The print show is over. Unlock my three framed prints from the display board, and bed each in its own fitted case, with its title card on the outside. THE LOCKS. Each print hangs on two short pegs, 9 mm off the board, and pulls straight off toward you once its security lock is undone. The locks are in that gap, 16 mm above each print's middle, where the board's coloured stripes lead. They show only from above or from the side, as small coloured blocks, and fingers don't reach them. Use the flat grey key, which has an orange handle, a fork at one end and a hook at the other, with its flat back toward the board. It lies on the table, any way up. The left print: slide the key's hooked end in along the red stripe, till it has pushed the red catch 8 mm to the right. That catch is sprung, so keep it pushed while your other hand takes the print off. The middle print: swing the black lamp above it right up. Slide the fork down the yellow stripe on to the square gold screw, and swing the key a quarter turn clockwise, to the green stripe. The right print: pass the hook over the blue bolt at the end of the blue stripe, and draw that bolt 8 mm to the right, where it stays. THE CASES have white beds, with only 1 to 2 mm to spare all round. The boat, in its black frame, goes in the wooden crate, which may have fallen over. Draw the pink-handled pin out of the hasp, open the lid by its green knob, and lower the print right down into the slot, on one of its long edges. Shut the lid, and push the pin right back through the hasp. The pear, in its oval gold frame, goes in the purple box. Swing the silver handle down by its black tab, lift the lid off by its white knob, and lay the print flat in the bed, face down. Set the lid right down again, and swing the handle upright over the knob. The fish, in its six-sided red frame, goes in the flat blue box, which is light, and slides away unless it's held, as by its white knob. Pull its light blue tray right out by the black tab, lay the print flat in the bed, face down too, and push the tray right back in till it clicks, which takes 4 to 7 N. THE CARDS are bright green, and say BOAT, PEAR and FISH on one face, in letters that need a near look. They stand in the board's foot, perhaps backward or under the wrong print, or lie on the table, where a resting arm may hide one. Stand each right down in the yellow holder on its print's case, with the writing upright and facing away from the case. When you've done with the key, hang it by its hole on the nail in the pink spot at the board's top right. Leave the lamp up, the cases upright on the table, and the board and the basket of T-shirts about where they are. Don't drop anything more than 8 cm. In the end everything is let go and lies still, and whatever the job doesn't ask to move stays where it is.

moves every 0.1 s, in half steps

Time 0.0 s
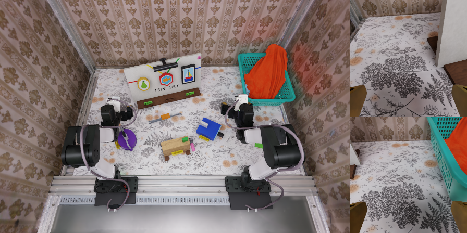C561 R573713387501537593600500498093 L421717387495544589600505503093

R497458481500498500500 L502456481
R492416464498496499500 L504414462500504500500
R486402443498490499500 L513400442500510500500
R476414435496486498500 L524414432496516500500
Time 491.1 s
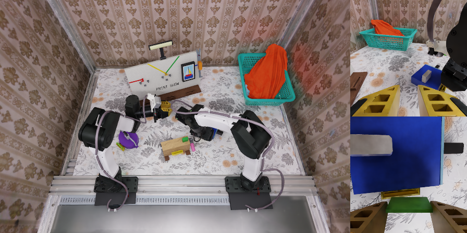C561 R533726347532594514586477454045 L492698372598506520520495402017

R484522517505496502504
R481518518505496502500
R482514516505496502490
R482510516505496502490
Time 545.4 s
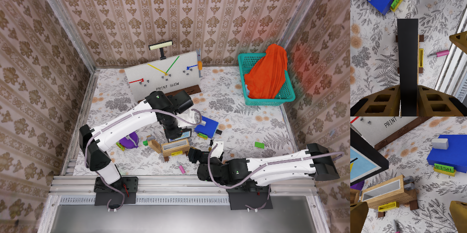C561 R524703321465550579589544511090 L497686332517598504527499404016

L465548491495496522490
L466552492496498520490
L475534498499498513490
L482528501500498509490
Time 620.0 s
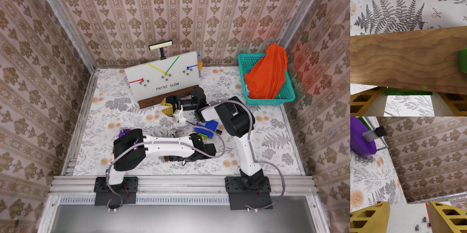C561 R479703374401503490495404527041 L496720323466587535593524529045

L525504509504502491500
L525504509504502491500
L523504508503502493500
L517502505502502495500
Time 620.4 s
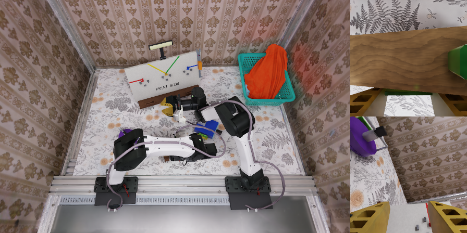C561 R479703374401503490495404527041 L498720323469588536593521529045

L511500505
L504498502
L504498502
L504500502501500498490
L504498502501500498504
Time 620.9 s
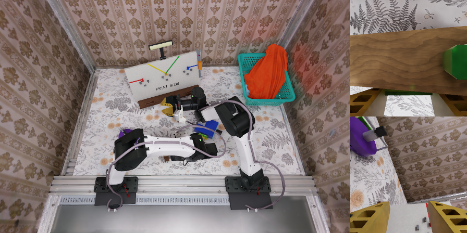C561 R479703374401503490495404527041 L499720324469588536593521529045

L504498502
L504498502
L504500502
L504500502501500498490
hold
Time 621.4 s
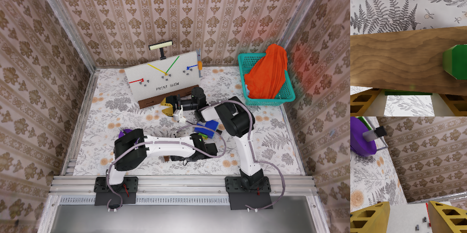C561 R479703374401503490495404527041 L499720324469588536593521529045

L504500502501500498504
L504504502502500496500
L503508499
L503510499503502488500
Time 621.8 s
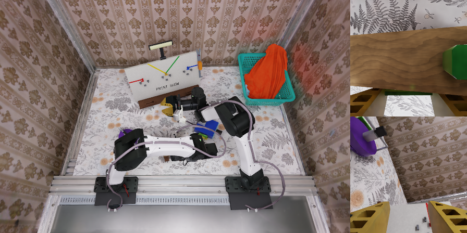C561 R479703374401503490495404527041 L499721324469588536593521529045

L501512498505500483500
L499510497506500476500
L502506496508500473500
L502506496508500473500
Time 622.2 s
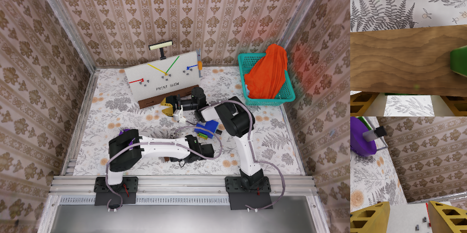C561 R479703374401503490495404527041 L498722323477589539595512529045

L500506496508500473500
L499508497506500476500
L497508497504498480500
L497506497502498486500
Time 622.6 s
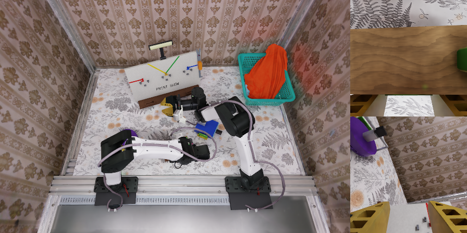C561 R479703374401503490495404527041 L498722323485590542596503528045

L495506496502498490500
L495504496501498494500
L495504496501498494500
L495504496
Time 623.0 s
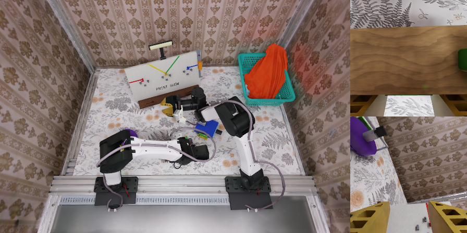C561 R479703374401503490495404527041 L498722323486590542596501528045

L493506495
L495504496
L495504496
L495504496
